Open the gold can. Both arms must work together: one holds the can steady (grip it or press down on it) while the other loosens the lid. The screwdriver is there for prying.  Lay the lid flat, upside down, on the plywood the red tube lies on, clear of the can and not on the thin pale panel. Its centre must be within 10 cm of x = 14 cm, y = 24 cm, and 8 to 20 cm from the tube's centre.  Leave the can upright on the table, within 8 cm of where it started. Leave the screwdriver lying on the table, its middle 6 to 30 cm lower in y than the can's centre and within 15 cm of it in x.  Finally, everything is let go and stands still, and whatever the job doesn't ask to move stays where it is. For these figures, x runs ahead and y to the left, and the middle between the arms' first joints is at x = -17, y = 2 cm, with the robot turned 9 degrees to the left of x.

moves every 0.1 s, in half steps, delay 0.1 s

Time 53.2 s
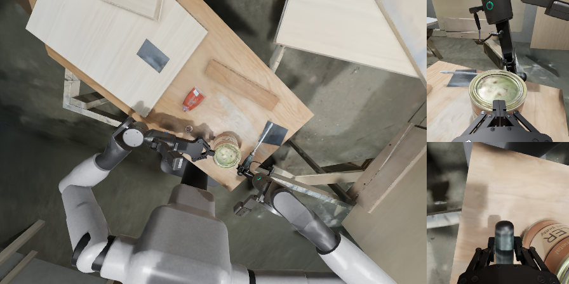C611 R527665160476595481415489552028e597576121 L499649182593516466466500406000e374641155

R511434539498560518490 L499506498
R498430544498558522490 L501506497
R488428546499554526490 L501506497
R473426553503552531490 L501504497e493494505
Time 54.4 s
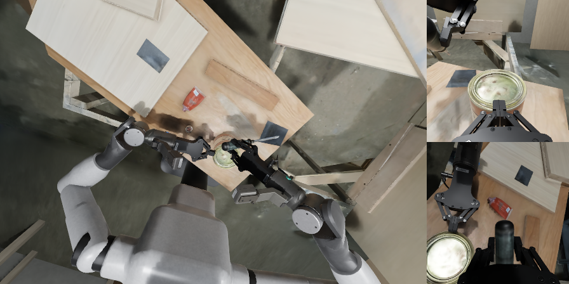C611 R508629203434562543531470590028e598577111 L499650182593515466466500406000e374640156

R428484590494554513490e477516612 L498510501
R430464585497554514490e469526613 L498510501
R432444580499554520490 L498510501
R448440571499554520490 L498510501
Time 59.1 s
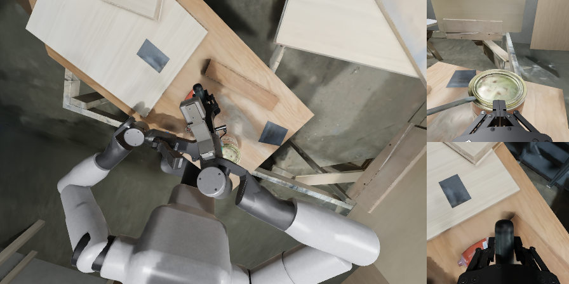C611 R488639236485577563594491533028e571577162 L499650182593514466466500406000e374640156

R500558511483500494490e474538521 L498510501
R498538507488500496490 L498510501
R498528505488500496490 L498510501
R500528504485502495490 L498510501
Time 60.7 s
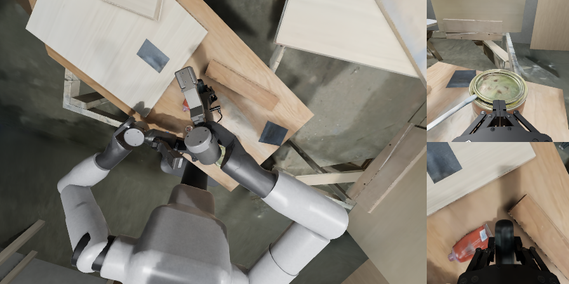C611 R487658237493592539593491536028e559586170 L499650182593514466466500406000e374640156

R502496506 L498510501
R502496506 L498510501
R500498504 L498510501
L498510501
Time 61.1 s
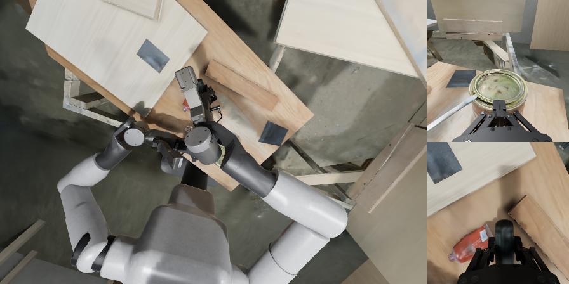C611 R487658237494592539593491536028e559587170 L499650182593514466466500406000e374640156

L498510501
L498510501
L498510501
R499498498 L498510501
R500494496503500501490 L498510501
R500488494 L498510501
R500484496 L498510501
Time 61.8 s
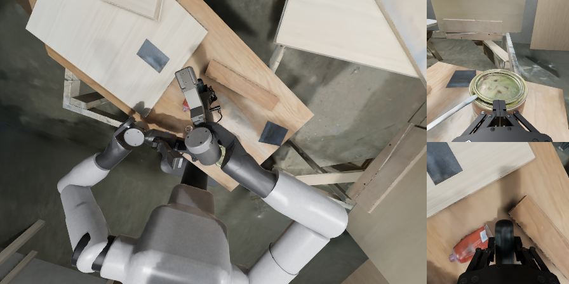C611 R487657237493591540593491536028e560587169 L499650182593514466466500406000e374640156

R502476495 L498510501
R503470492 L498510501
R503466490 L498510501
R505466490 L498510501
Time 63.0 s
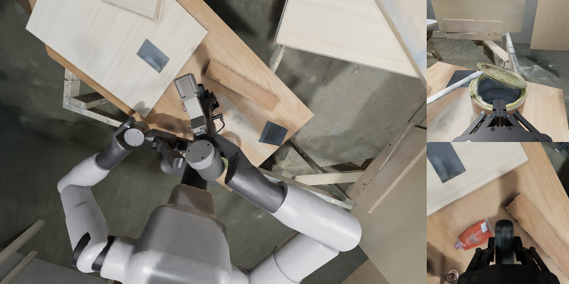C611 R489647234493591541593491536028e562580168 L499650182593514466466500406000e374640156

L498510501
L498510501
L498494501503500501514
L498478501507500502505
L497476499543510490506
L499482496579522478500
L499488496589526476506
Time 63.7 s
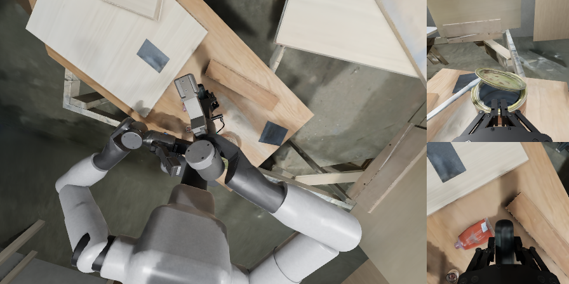C611 R488647234493591541593491536028e562580168 L499647182592518465462522410005e373639158

L497488497589526476505
L497488497589526476508
L497486499589526474506
L499484498589526474508
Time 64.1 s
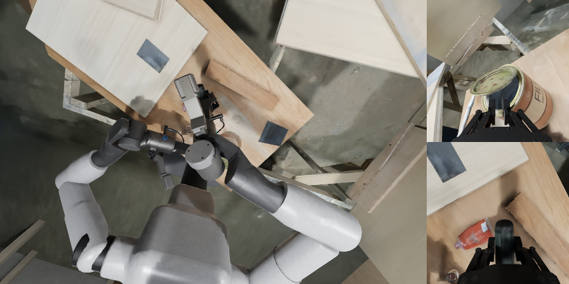C611 R488647234493591541593491536028e562580168 L498646181588528462457581460014e375640161

L501484497589524474505
L501482497588524472508
L499484496586526473506
L504488494571520479506e537532473
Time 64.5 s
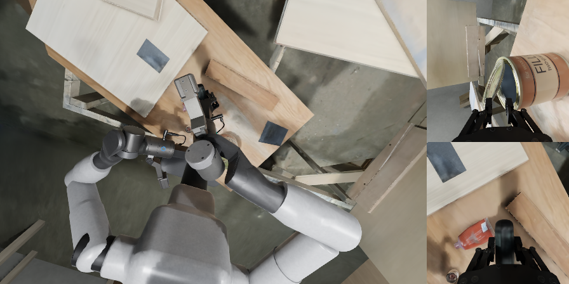C611 R488647234493591541593491536028e562580168 L498645181587535465470593518021e379643160

L512490493555514481500e497496503
L519498488528508489500
L520508486508506499500
L527506487e493488526
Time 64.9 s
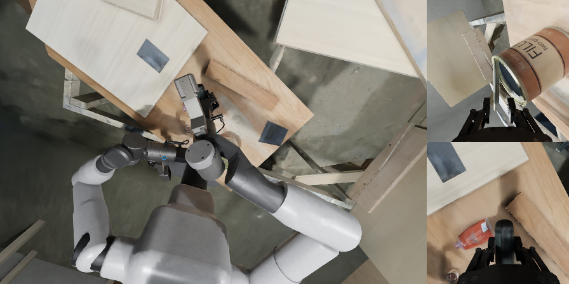C611 R488647234493591541593491536028e562580168 L500644180588537469481585549025e381645158

L526508490e486482531
L512510493503500501475
L503504497500500500475
L500498500500500500485
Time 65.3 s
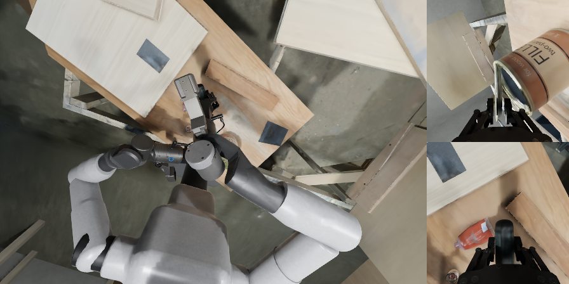C611 R488647234493591541593491536028e562580168 L504645178588537469482585549012e381644162

L500500500500500500494
L500500500500500500494
L500500500500500500494
hold
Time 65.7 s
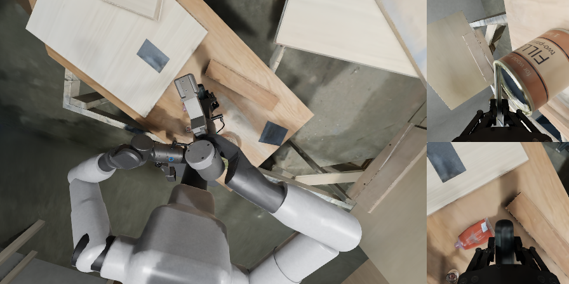C611 R488647234493591541593491536028e562580168 L504645178588537469482585549008e380643163

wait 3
R493500520 L501480502499500496494
R484500541 L500460504497500493494
R516506537502492499490 L474456521474490495494e447448523
R552512518504482500490 L450464532450482498494e417422513
R590518493505482502490 L432494546435476510494
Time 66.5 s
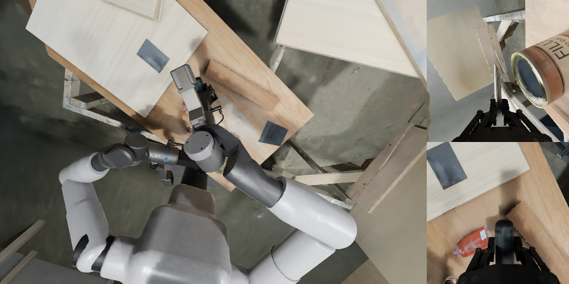C611 R489648239491591541591491540028e562582167 L501637179590528467485592535007e375638164

R596522471504480505490 L426506546424472514494
R594530455502490510490 L424516547421472522495
R588536445502500516490 L426520542420474525495
R573546433502508516490e575522406 L430526540423474528495
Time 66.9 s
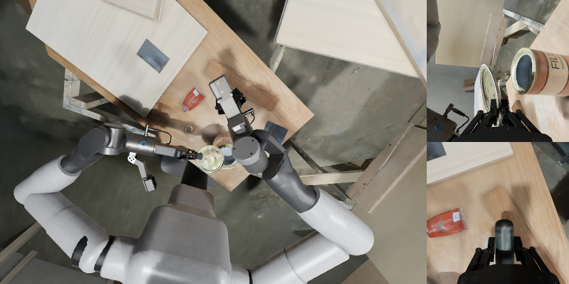C611 R509653234482588543587494549028e580588154 L487635188594518472475594477007e359617164

R566554427499514513490e562518410 L433528537424474530495
R558562424496512506490 L438530533424476531495
R561564425496510501490 L440534528423476534495
R554564430497506499490 L444534526423472534495
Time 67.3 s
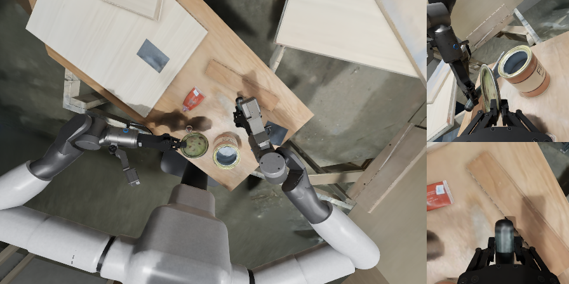C611 R522663221479587545591500541028e592592136 L475638196595522478469560426007e353592168

R553566437499504498490 L445538524426472535495
R530560461 L449540518428470536495
R512556480 L453538516428468536495e525418516
R499538496e496526501 L454538509428468534495
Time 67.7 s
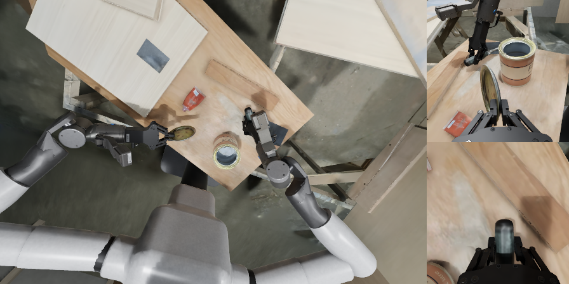C611 R531675211481587546592500539028e596595125 L465644201593533484482505402007e357571173

R502526499e496522501 L459536510429466534495
R501510502498502501515 L462538506430466536495
R501504502499502498515 L462538502430466536495e499490492
R501500502499500498513 L465540499432464535495e490506487
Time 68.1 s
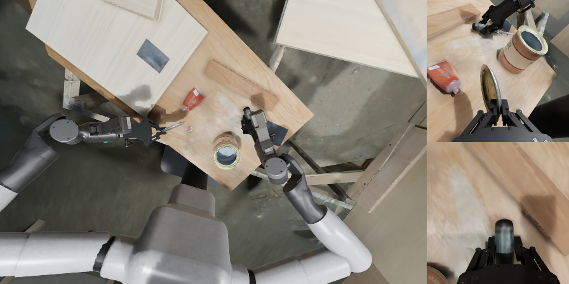C611 R531679211482587545593500538039e596598125 L456653203585551485517447417007e361561174

L472534505433460532495
R501474497 L471538498434460534495
R505446496 L471542492435460538495e492522501
R511424511 L476544488446468532495e482544498
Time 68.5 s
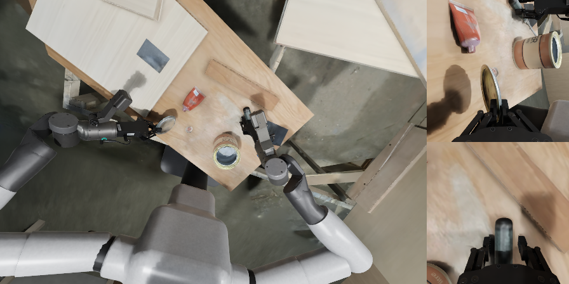C611 R531674210481588544592500538041e596597125 L449662202575564481554425461007e360563174

R514420520 L488540492460476520495
R521418537 L493536498480488510495
R526420546 L497532499493498503495
R500500500500500500500 L500500500500500500495
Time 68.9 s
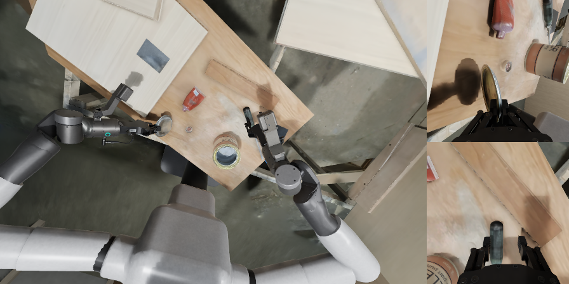C611 R534661214481588544592500539041e597592124 L449665202572566478562425480007e358568174

R500500500 L500500500500500500494
R498504490 L497488499
R508482516 L499488498
L500494500e502492499
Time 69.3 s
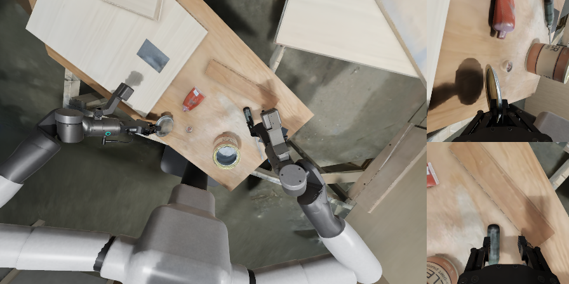C611 R534659215481588544592501539041e596591125 L448665202572566477563425480007e358569174

hold
hold
hold
L508502499
L514506497
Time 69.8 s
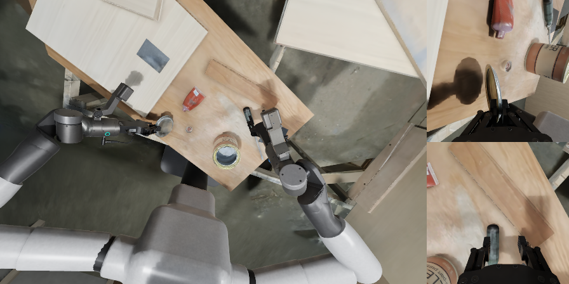C611 R534659215481588544592501539041e596591125 L449665202572566478563425479007e358569174

L515508494
L512508493
L505506496500500500514
L497504499500500500510
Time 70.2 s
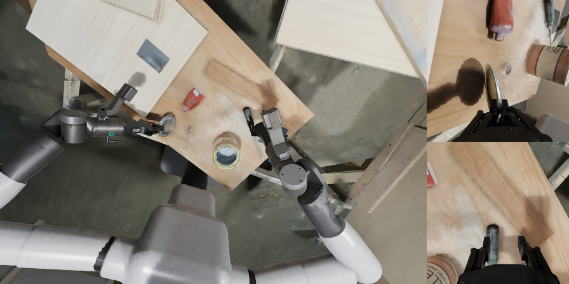C611 R534659215481588544592501539041e596591125 L451666202572566478563425479008e357572174

L489510500498500501510e493516494
L486514503e493520494
L493510503
L492512501
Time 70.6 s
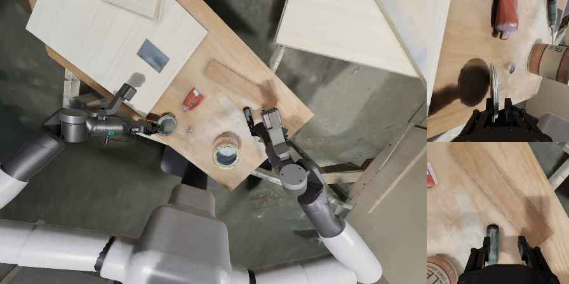C611 R534659215481588544592501539041e596591125 L449668202572566478563425479018e356574173

L489516500
L489512500499500503500
L491512499500500504505
L490516502500500504505
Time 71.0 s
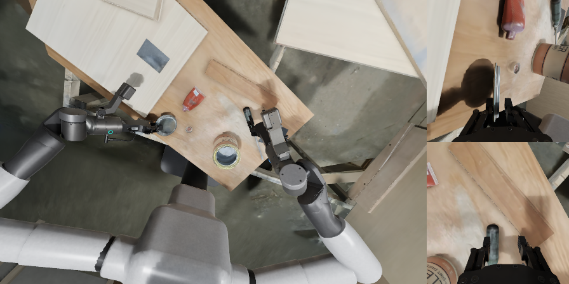C611 R534659215481588544592501539041e596591125 L448670202571567477564426479019e356576173

L492512501
L494512500501500502500
L494514500501500504500
L494514500
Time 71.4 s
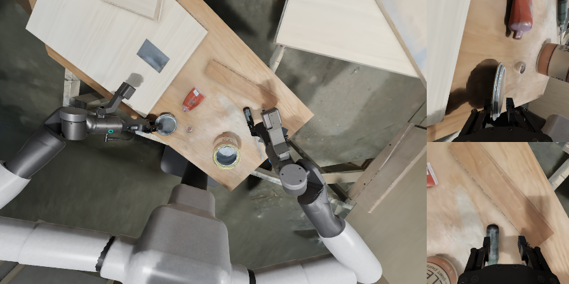C611 R534659215481588544592501539041e596591125 L446673202569569478565427479022e355577173

L494512502501500504500
L493514503
L494512502501500504500
L496510500
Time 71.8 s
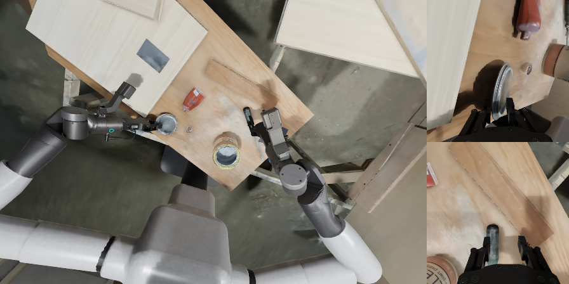C611 R534659215481588544592501539041e596591125 L445675203568570478567429478022e355579173

L497504499
hold
hold
hold
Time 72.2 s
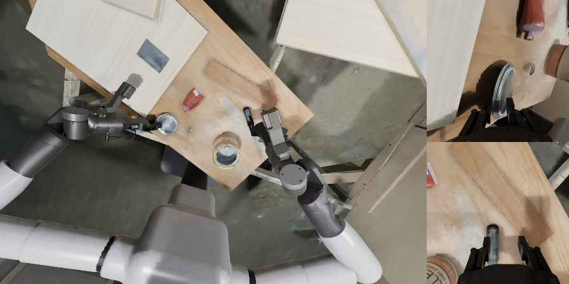C611 R534659215481588544592501539041e596591125 L445675203568571479567429478022e355579173

hold
L491502504
L481504507
L476504509
L476502509
L478490509
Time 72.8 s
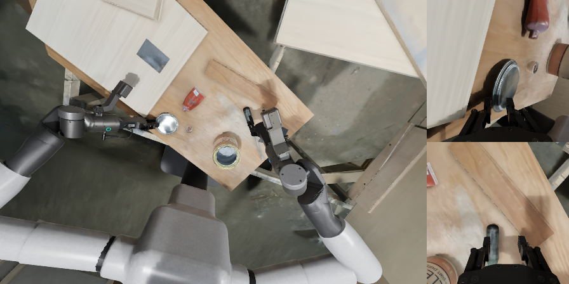C611 R534659215481588544592501539041e596591125 L442676204568570478567429478022e356576173

L481476507
L474448510497504493500
L464426512494508485500
L452420521493510483500
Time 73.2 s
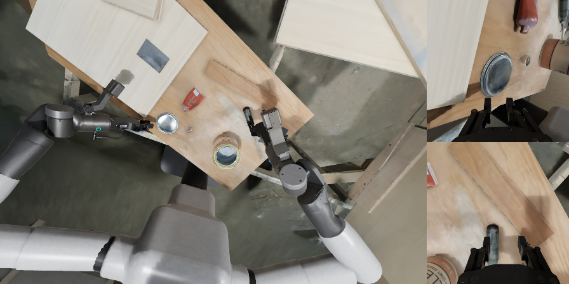C611 R534659215481588544592501539041e596591125 L436666205571565474562424478022e358568174

L452418521493512483500e496488484
L470452516496504491500e493502488
L492484514
hold
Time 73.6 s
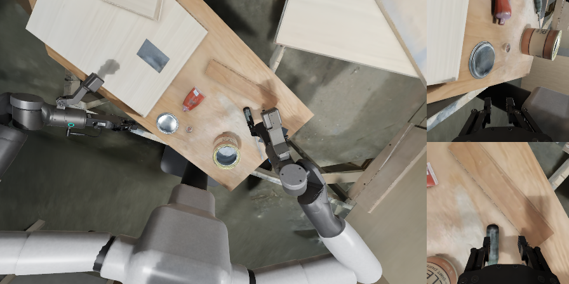C611 R534659215481588544592501539041e596591125 L430656207574559469555420478022e358564172

hold
hold
hold
hold
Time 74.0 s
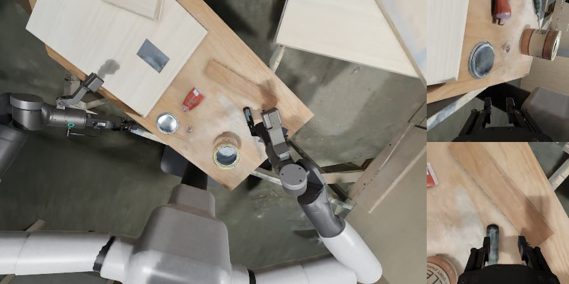C611 R534659215481588544592501539041e596591125 L430656207574559469555419478022e358565172

hold
hold
hold
hold
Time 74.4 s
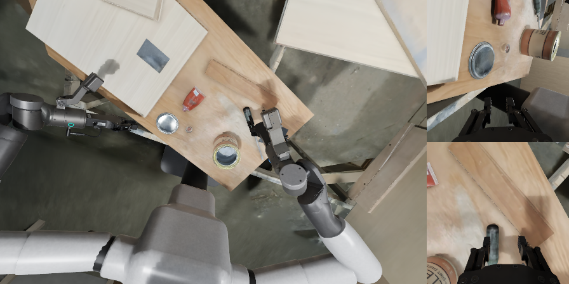C611 R534659215481588544592501539041e596591125 L430656207575559469555419478022e358565172

hold
hold
hold
hold
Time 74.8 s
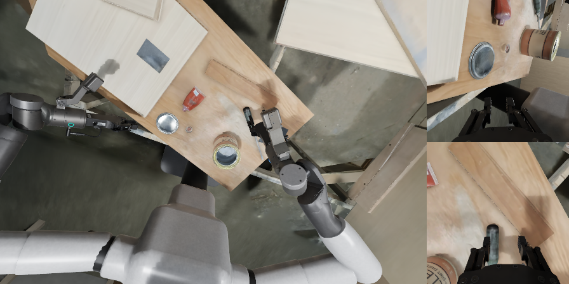C611 R534659215481588544592501539041e596591125 L430656207575559469555419478022e358565172

done
